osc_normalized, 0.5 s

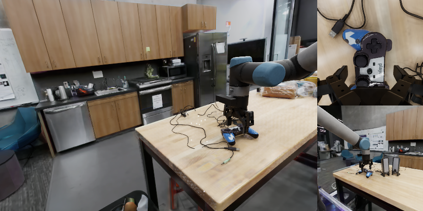R 461 64 50, 1 0 -100, 100 -5 1, 85. Camera -13 577 383, 91 -30 -30, -35 -93 -10

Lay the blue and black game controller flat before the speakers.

[0.001, -0.004, 0.015, 0.001, -0.005, 0.016, -0.05]
